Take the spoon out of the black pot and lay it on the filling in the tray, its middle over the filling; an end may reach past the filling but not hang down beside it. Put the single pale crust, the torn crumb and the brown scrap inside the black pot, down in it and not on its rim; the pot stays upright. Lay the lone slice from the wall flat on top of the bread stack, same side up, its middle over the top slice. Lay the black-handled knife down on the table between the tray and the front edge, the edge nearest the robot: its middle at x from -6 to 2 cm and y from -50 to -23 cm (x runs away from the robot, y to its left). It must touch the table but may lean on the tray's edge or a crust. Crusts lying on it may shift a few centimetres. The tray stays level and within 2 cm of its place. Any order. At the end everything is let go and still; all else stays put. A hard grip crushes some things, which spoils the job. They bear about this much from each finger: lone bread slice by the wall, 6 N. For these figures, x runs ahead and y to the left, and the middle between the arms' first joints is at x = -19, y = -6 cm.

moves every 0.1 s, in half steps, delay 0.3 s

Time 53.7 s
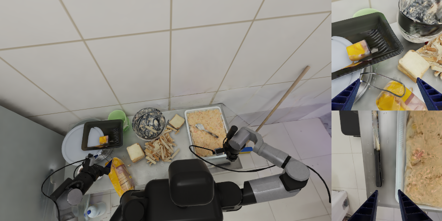C565 R596786300494598482485517597034e632689265 L408751294525560576596497471077e417709181

L521480497500500500476
L512488498500500500487
L504496499
hold
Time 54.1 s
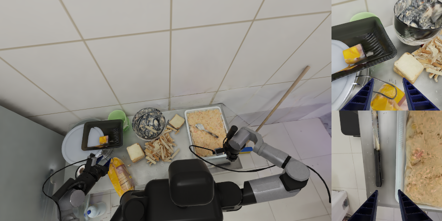C565 R596786300494598482485517597034e632689265 L412748293525559576596497471037e418708180

hold
L508506501500502500500e495504503
L524520505497508495500e484514510
L547538513491516491500e468526524
L571552516487524488500e454536540
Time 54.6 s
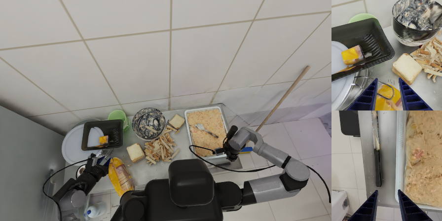C565 R596786300494598482485517597034e633689265 L414748293527560576595496470036e417709182

L589560514483530490500e448542551
L602566510479536493500e443544565
L605568502478540499500e441542579
L598570493475542505500e444536587
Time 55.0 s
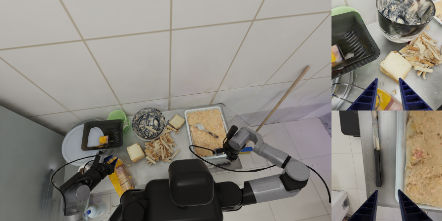C565 R596786300494598482485517597034e633689265 L429760296543565562588485455036e409715190

L583568485474542513500e448526596
L561562480477540521500e454512599
L535556479478536529500e462500598
L511550481481532536500e469490595
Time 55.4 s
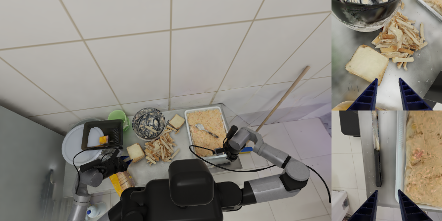C565 R596786300494598482485517597034e633689265 L446774294552578535573480435036e398721208

L489540488487526539500e478480586
L473530492491520539500e484474571
L464520497493514537500e490472559
L462510501496510532500e494474546
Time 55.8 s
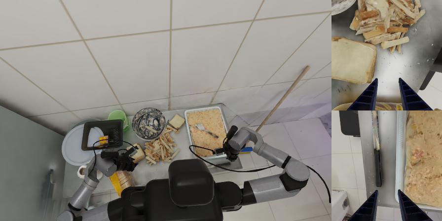C565 R596786300494598482485517597034e633689265 L448783290538591516564487424036e392720224

L467504504499508524500e498478530
L479502503500504514500e498486516
L492502501e499494506
hold
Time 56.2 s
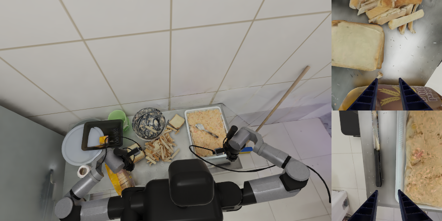C565 R596786300494598482485517597034e633689265 L440786290516598510560499420036e391715234

hold
hold
hold
hold
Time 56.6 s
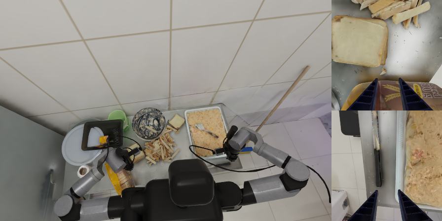C565 R596786300494598482485517597034e633689265 L439786290514598510559500419036e391716235

hold
L494508501500498502500e500510502
L482528502495494507500e503534510
L474550500490492511500e507562521
L478562499486492512500e514574530
L486558498486494514500e517568537
L496538499490498511500e514546528
L502514500e507518511
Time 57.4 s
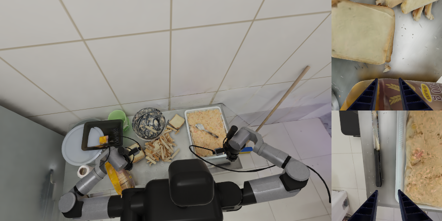C565 R596786300494598482485517597034e633689265 L434795290506600505563500422036e392723238

hold
hold
hold
hold
